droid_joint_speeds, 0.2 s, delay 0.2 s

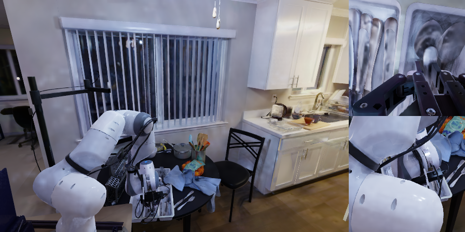R joints 54 51 -3 -125 -41 178 3, 266 397 25, 6 -2 -100, -100 -2 -6, 18. Camera 238 -502 926, 18 94 -29, 98 -19 0

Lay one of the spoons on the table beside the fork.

[-0.33, -0.43, 0.30, -0.21, 0.06, -0.29, -0.18, 1.00]
